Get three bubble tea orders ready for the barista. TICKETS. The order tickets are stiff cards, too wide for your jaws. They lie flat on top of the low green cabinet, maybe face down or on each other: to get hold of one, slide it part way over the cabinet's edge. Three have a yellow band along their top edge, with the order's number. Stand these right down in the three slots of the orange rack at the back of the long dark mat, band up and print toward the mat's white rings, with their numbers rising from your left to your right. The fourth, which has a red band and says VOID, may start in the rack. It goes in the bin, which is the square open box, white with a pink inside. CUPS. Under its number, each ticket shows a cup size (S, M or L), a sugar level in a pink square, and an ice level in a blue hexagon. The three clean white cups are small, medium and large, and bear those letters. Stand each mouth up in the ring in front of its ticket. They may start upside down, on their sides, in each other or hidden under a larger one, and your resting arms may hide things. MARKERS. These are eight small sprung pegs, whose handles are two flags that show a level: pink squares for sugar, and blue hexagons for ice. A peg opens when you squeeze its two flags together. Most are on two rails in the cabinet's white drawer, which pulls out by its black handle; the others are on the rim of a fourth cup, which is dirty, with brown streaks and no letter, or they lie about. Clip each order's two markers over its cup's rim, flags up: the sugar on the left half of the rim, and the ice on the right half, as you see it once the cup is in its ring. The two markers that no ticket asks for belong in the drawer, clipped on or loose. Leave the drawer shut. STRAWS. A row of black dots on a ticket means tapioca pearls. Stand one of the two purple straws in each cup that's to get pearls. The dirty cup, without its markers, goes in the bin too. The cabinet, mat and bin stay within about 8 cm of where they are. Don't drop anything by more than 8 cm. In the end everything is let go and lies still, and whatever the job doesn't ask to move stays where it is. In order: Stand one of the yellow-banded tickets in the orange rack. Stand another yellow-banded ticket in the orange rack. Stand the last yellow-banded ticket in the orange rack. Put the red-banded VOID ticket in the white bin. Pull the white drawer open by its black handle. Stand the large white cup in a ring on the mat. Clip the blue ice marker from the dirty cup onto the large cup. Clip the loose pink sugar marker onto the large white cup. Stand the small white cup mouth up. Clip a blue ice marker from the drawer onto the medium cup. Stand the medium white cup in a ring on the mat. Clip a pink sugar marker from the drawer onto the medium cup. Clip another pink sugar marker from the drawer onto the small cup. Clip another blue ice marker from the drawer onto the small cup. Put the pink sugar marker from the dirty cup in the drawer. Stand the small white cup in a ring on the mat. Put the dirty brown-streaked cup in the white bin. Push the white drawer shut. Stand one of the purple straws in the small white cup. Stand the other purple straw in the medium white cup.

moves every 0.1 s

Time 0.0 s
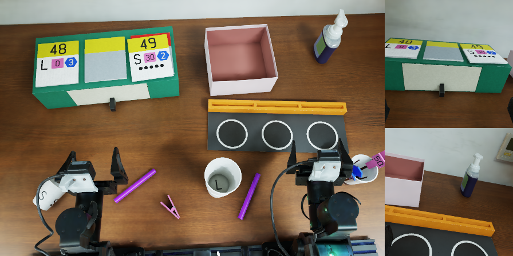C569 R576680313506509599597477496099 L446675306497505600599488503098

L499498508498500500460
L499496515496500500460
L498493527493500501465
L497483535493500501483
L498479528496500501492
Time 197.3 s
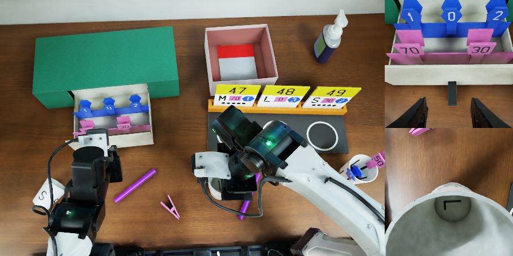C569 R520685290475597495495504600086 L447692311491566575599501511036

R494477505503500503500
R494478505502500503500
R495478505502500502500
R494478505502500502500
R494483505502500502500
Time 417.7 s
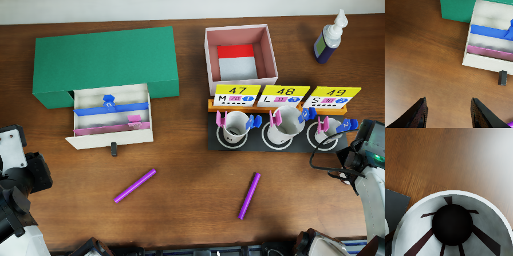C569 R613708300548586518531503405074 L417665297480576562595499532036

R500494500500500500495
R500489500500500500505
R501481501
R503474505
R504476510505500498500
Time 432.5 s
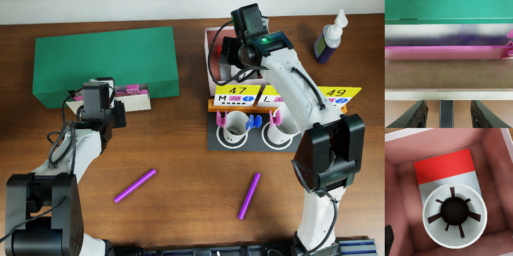C569 R538690378504584555599506484097 L445709347493578562599500511036

L497495520
L497495521
L497495518
L497495516
L497496515
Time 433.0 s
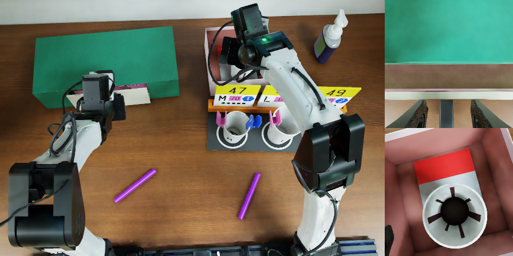C569 R538690378504584555599506484097 L444709353493578562599500511036

L497496515
L498496515
L498496513
L498496511
L498496508
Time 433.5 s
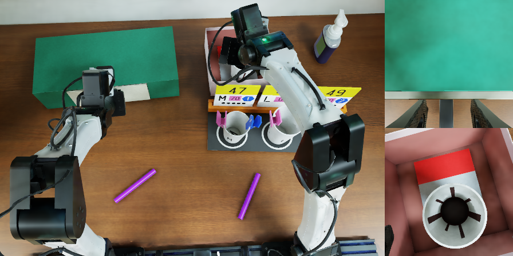C569 R538690378504584555599506484097 L444709355493578562599500511036

L498496507
L498496506
L498496506
L499497506
L499498504
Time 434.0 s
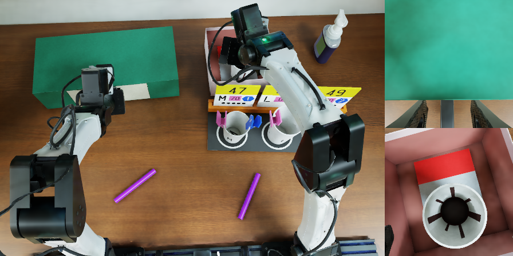C569 R538690378504584555599506484097 L444708356493578562599500511036

L499499503
L499499503
L500498503
L500498503
L500498503
L500498503
L500497503
L500498502
L500497502
L500489493
L501480483
L502467470500500500500
L503457458
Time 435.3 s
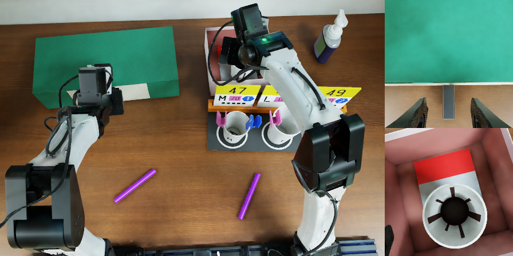C569 R538690378504584555599506484097 L444701353493578562599500511036

L503471466
L503493475
L503513479494499500500
L503518479492499500500
L503516481493499500500
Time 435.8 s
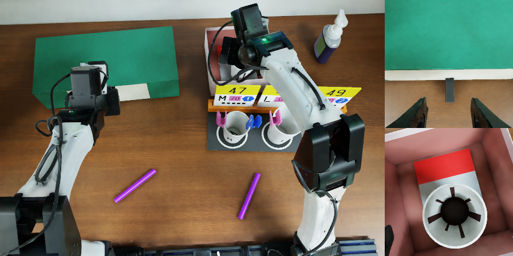C569 R538690378504584555599506484097 L444694350493576565599500511036

L503515482494499500500
L503511486496499499500
L501504491
L501498496
L501497498
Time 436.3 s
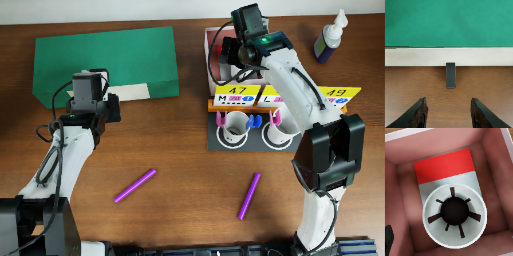C569 R538690378504584555599506484097 L444697346493579561599500512036

hold
hold
hold
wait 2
R499490489501499496495
R497479478502499491495
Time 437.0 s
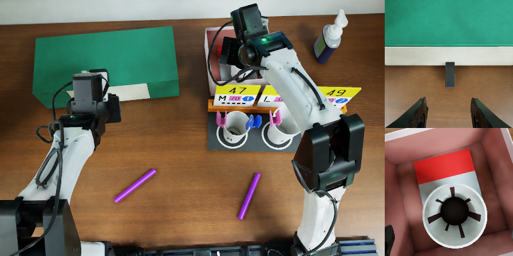C569 R538690377505584554599504484095 L444697346493579561599500512036

R500474465501498491490
R503465459502497492490
R509458461504498495490
R511463461503500496490
R511472457500501496490
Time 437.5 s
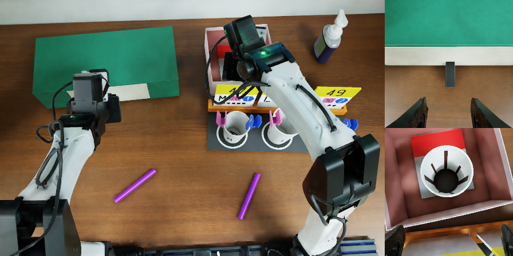C569 R538683361510585552599495488076 L444697346493579561599500512036

R509480457498501497490
R506484456498503499490
R505485455499506500490
R505487455499508500490
R503489455499510501490
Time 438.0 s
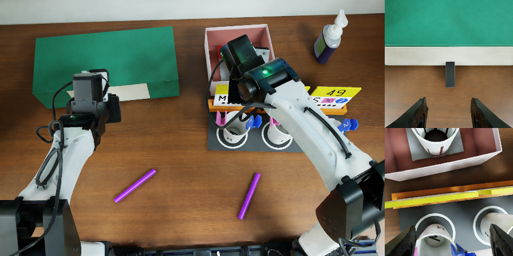C569 R538681343514589544599491486058 L444697346493579561599500512036

R503492455499511502490
R502494456499512503490
R503497456499513504490
R504500456499514505490
R504502457498513506493
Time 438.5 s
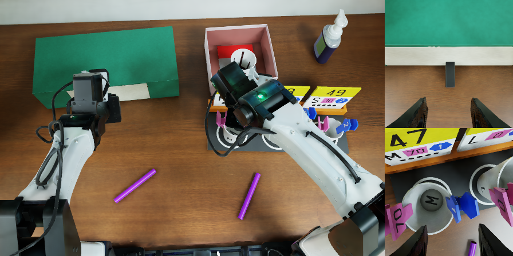C569 R538682326517592536596492475040 L444697346493579561599500512036

R505507458496512507500
R506512458495512509500
R506514459494511509500
R506519461492509509500
R507524463491508509500
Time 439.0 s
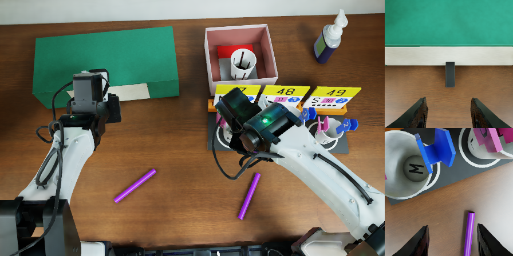C569 R540690311515596525593495464038 L444697346493579561599500512036

R507526467491507509500
R507528472491506510500
R509530476491506510500
R510530478491505509500
R506520483494503506500
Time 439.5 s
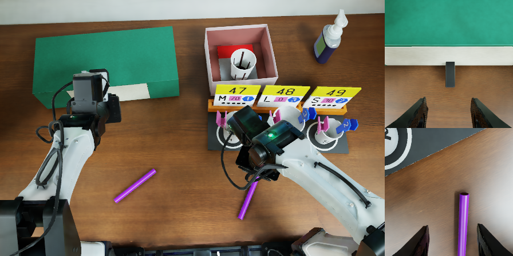C569 R543703301508599511590498457038 L444697346493579561599500512036

R505516487495502506500
R505514491497501506500
R507515491496501505500
R506513491497499504500
R504510493497499504500
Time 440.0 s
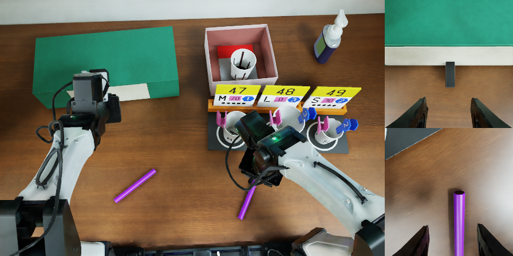C569 R545710298503600506589500454038 L444697346493579561599500512036

R504509493497499503500
R504509494498499503500
R504510493498499503500
R505510493497499502500
R505509494497499502500
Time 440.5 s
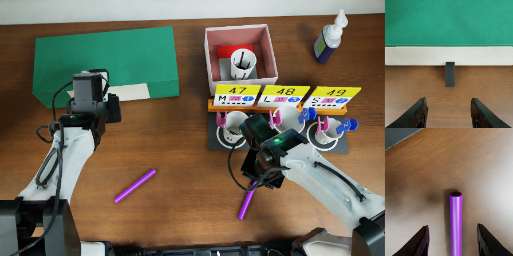C569 R546713297500600504589501454038 L444697346493579561599500512036

R504507495
R503505494
R502503495
R502503496
R503503496
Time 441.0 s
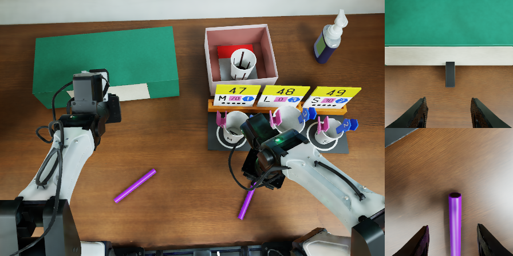C569 R546713297500600503589502454038 L444697346493579561599500512036

R503503496
R502502497
hold
hold
hold
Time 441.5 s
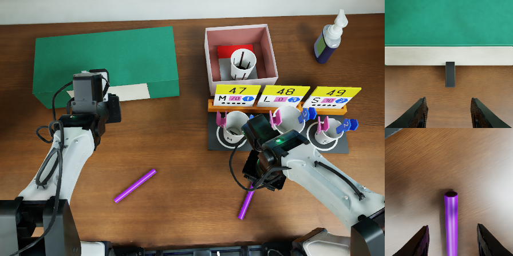C569 R547714296499600501589501455038 L444697346493579561599500512036

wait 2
R499506499
R498511498
R499511496
R499511496
R498511497
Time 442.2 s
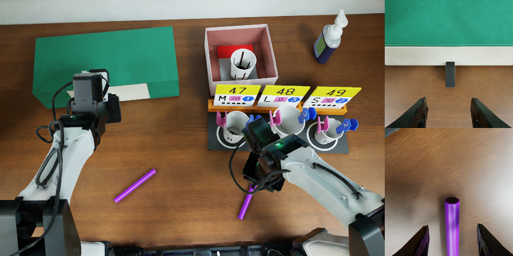C569 R546717296498600503589503455038 L444697346493579561599500512036

R498512497
R499512496
R499511496
R499511496
R499508497
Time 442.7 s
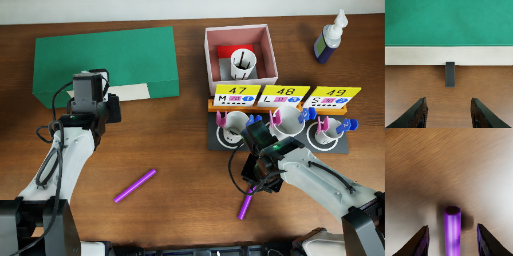C569 R546721296498600503589503455038 L444697346493579561599500512036

R499506497
R499503497
R499503498
R499503498
R499503497
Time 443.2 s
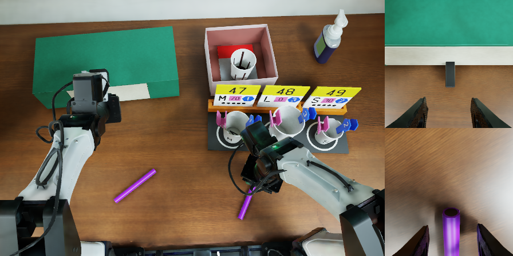C569 R547722296499600503589502455038 L444697346493579561599500512036

R499502498
hold
hold
hold
R500500500500499500495
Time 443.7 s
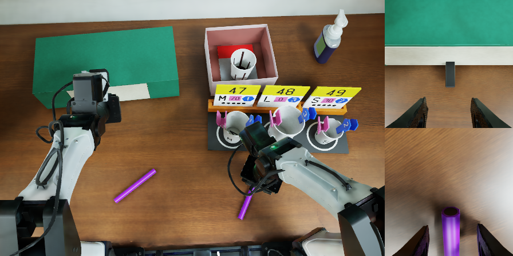C569 R546722295499600502589502454037 L444697346493579561599500512036

R500500500500499500495
R500500500500499500490
R500500500500499500490
R500500500500499500490
R500500500500499500490
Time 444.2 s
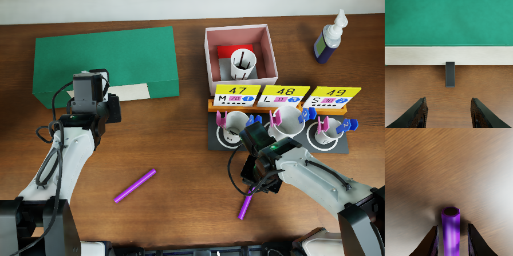C569 R546722295499600502589502454021 L444697346493579561599500512036

R500500500500499500490
R500500500500499500491
R500500500500499500492
R500500500500500500494
R500500500500500500494
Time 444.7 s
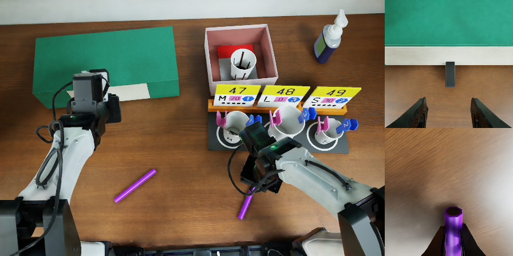C569 R546722295499600502589502455011 L444697346493579561599500512036

R500500500500500500495
R500500500500500500495
R500495500500500500505
R500489500
R499482501
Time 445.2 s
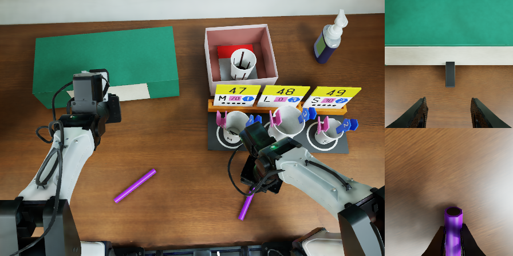C569 R547722294500600500589500455011 L444697346493579561599500512036

R498475504
R494476511505500503500
R492481515507500504500
R494486512505500503500
R495488510504501502500
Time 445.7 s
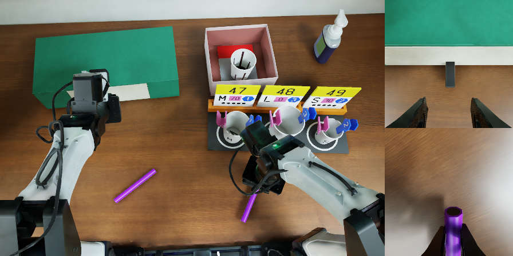C569 R547719293501600499590499455011 L444697346493579561599500512036

R495488510505501502500
R495488510505501502500
R495490509504501502500
R497493506
R499497502
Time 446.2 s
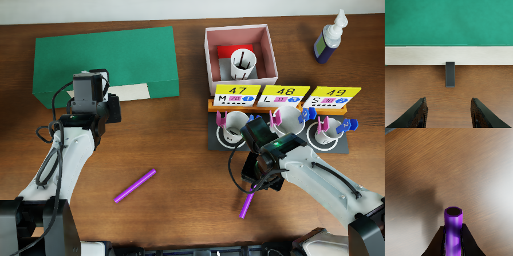C569 R546716296499600502590502456011 L444697346493579561599500512036

hold
hold
hold
hold
R506498499505498499500
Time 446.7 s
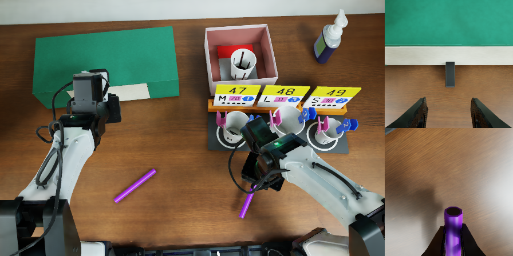C569 R546716296498600503589503455011 L444697346493579561599500512036

R513496497510496498500
R527491497516494495500
R539491497517492492500
R532497499512493492500
R538494504512493491500
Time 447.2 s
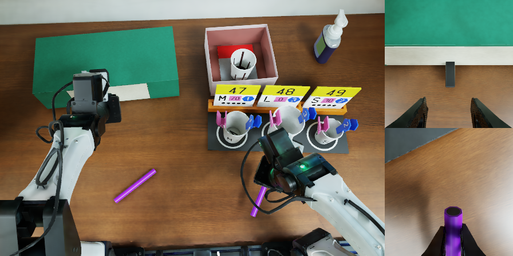C569 R553709297498597525591512461011 L444697346493579561599500512036

R544491507513492490500
R552482513517491489500
R553478517518489488500
R552478520516487488500
R549478521514485488500
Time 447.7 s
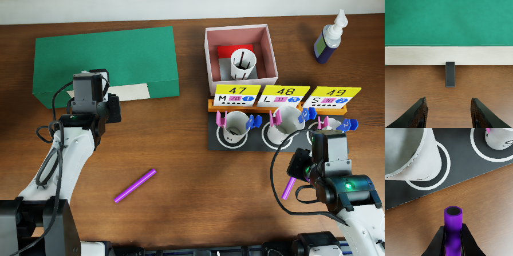C569 R574696306506586551593514465011 L444697346493579561599500512036

R542477525513483489500
R536471530515482491500
R532464537517482492500
R529463540518482492500
R524467541518483493500
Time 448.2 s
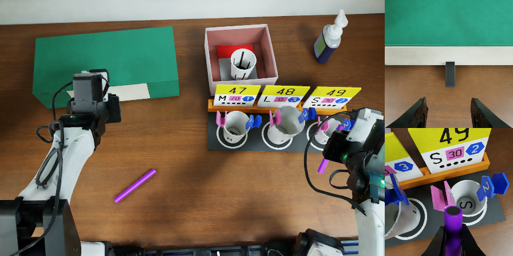C569 R592682320509569572597510478011 L444697346493579561599500512036

R520469541518483493500
R514472540519484494500
R510474538519485495500
R504483532517487496500
R500491525515489497500
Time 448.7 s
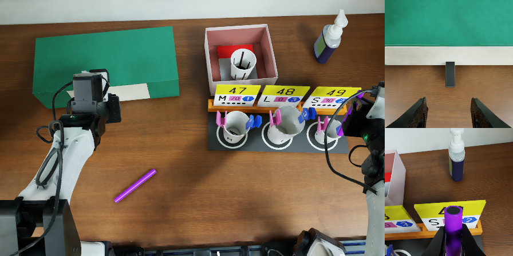C569 R599668336503543590600504495011 L444697346493579561599500512036

R498499516509492498500
R496515509505493500500
R495525508503494500500
R496528504501495501500
R496530500497497502500
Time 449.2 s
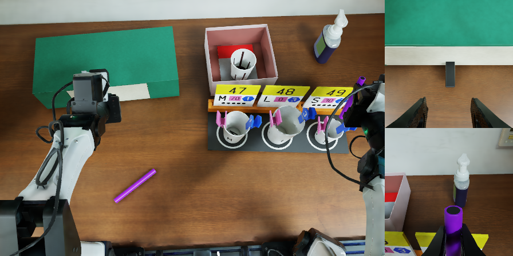C569 R599665342498530595600500502011 L444697346493579561599500512036

R497529499496498502500
R498529499496498502500
R498531499496498502500
R498531498496498502500
R498528497496498502500
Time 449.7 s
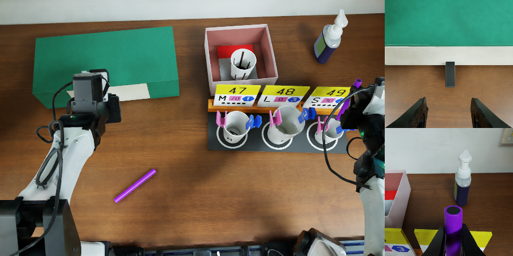C569 R598668342498530596600500502011 L444697346493579561599500512036

R498524497496499502500
R498521497496499502500
R499520497496499502500
R499520497496499502500
R499520498496499502500
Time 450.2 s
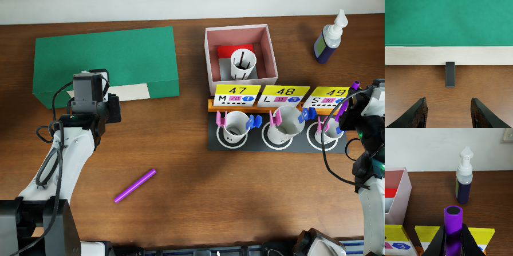C569 R598671342497531595600501503011 L444697346493579561599500512036

R499517498496499501500
R500510499
R501503499
R501502499
R501502499
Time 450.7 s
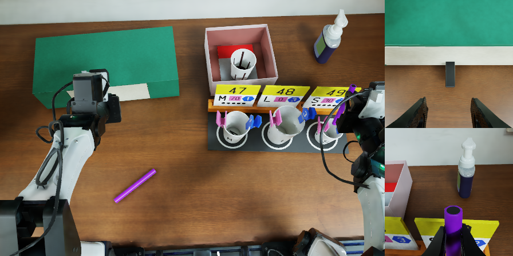C569 R598674341496533594600502504011 L444697346493579561599500512036

hold
hold
hold
hold
R501503498
R501507496
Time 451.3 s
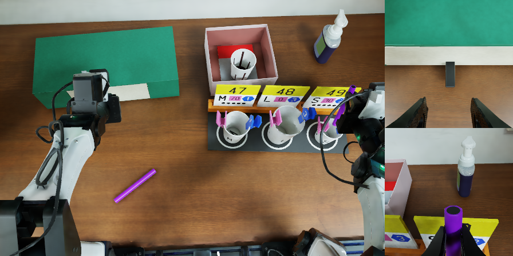C569 R598675341496534594600502503011 L444697346493579561599500512036

R501514495
R501518496
R500523497
R500525497
R499524497
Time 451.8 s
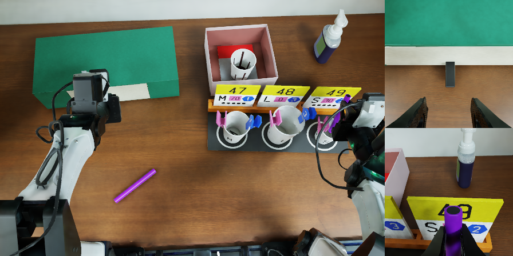C569 R598684339496533594600501503011 L444697346493579561599500512036

R500520498
R499517498
R500510499
R499507499
R500505500
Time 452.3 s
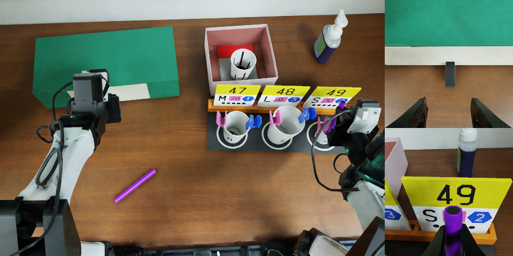C569 R598690338496534594600502503011 L444697346493579561599500512036

R500507500
R500508500
R500508499
R500507499
R500504500
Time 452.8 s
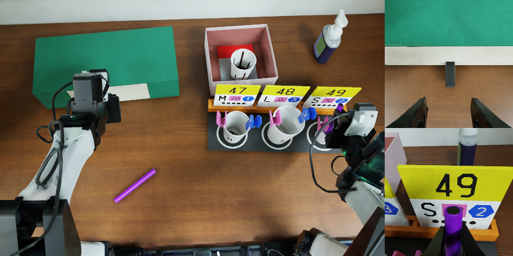C569 R598693338496534594600502503011 L444697346493579561599500512036

hold
hold
R500498501
R500498501
hold
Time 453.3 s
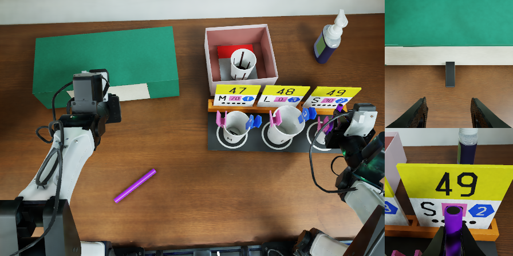C569 R598694338496534594600502503011 L444697346493579561599500512036

hold
R500500500501500500515
R500500500501500500515
R500501500500500501509
hold
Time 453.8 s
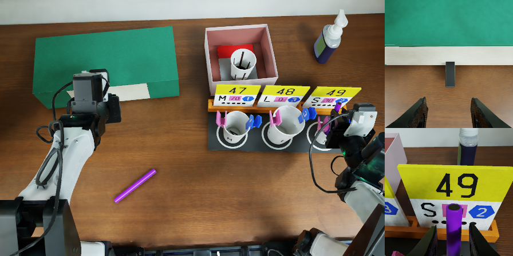C569 R598693338496533594600501504025 L444697346493579561599500512036

hold
hold
R501497496501501500500
R501494493502502499500
R500489488504502498500
R500481487506503497500
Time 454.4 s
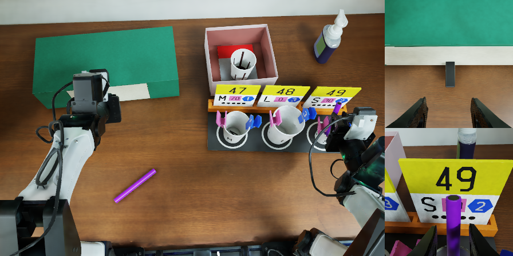C569 R598693335498532595600501502025 L444697346493579561599500512036

R501472489506502497500
R501467491504502497500
R501473495504501498500
R502475501505501497500
R503482504504501498500
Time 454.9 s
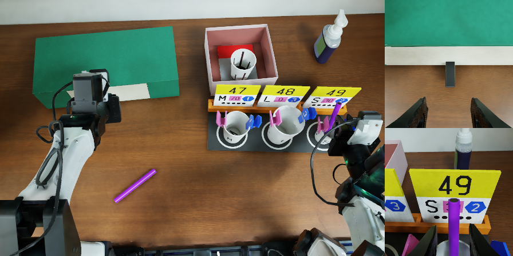C569 R598688332499531595600500501025 L444697346493579561599500512036

R503484504504501498500
R503483504504501497500
R503484504504501498500
R503485504504501498500
R503489504
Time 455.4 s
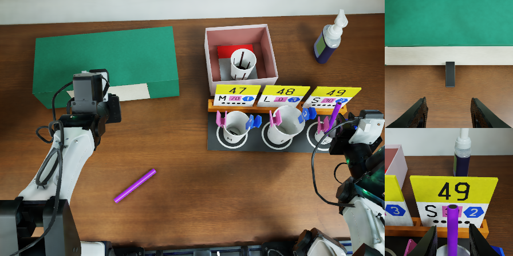C569 R598686332500528596600499500025 L444697346493579561599500512036

R502493503
R501495502
R501497501
hold
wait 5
L504502494496504502500
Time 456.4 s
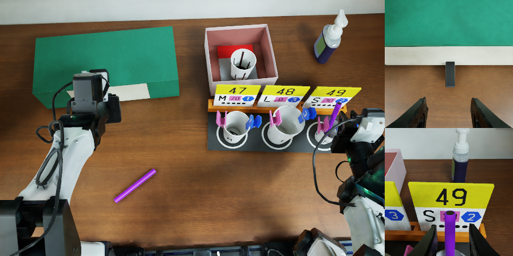C569 R599684333501527596600498500025 L444697345493579561599500512036

L509505488493508503500
L515506482490513505500
L518504481489517506500
L520502480488519507500
L520498483489519507500
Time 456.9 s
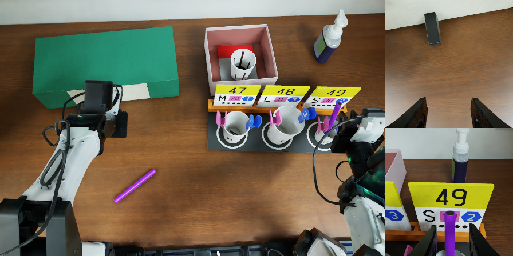C569 R599684333501527596600498500025 L450704333496590542600507494036

L521495486491520506500
L520497487491520506500
L520500485489519506500
L520502485489519506500
L520504485488519506500
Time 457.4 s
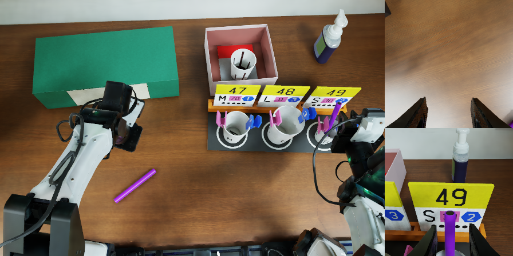C569 R599684333501527596600498500025 L458706323498597524594510468036

L519505483488519506500
L519505484488519506500
L519504484488519507500
L518505484488518507500
L518505484488518507500
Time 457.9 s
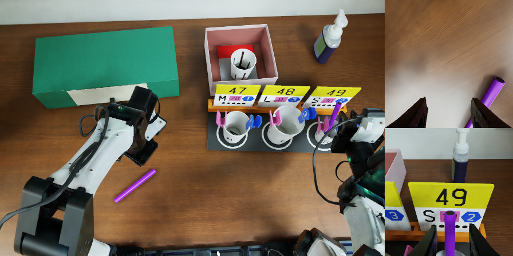C569 R599684333501527596600498500025 L467710312493600503582507443036

L511503492493512504500
L511502494494511504500
L511501493493511504500
L512503492492512504500
L508502497496508502500
